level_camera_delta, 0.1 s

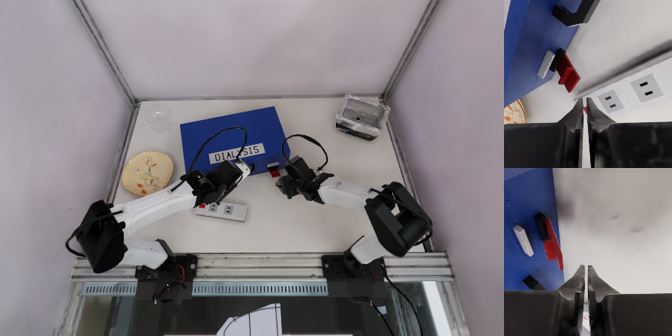R 78 911 460, -21 81 55, 29 58 -76, 0. L -148 855 411, 4 82 57, 66 40 -63, 0. Camera 962, -2 86 50, 100 3 0

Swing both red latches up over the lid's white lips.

L487519495499519526500
